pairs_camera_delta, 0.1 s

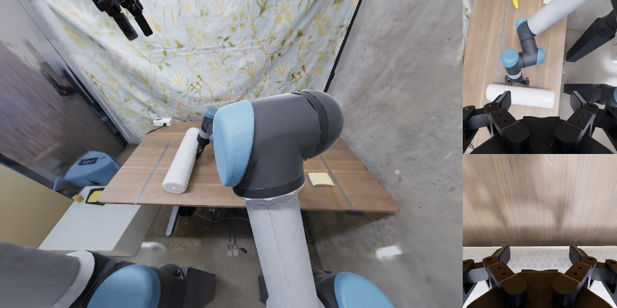R -199 -8 803, -41 62 67, -4 72 -69, 85. L -213 -284 309, 33 64 69, 7 72 -69, 85. Camera 630, -2 -69 -72

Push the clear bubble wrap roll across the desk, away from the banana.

R: position x=-25 y=-1 z=+1 grip=+1 | L: grip=+1
